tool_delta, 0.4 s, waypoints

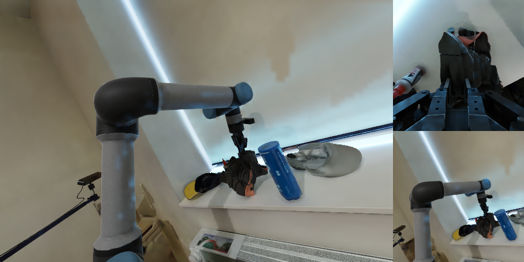R 147 223 757, -19 97 11, 15 14 -98, 19. Camera 402, -2 3 100, 89 45 0

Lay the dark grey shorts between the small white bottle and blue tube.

R518502512500499500481
